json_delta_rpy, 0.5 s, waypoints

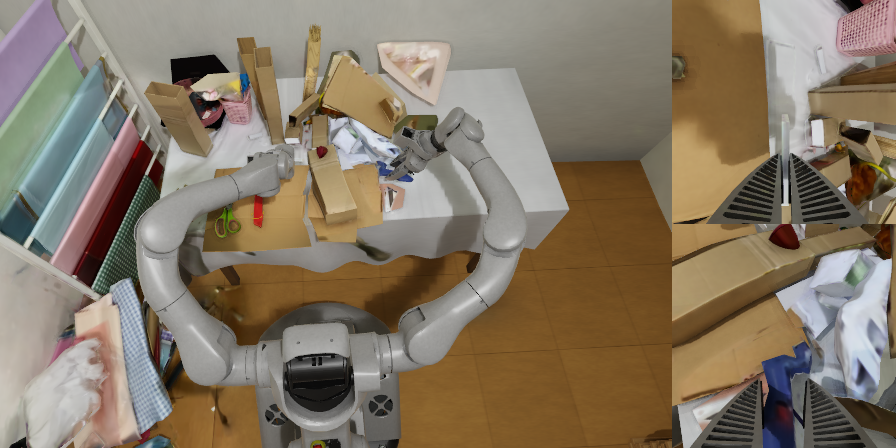R 614 -273 73, 23 41 -88, 92 -40 5, 46. L 677 69 86, 63 -8 -77, 77 -8 64, 7. Camera -147 -30 1165, 47 -3 -88, -8 -100 -1

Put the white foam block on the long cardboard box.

{"right": {"position": {"x": 0.0, "y": 0.1, "z": -0.2}, "rotation": {"roll": 0.0, "pitch": -0.1, "yaw": 0.0}, "grip": 0.08}, "left": {"position": {"x": -57.0, "y": -28.0, "z": 20.7}, "rotation": {"roll": -2.2, "pitch": -16.0, "yaw": -5.2}, "grip": 0.02}}
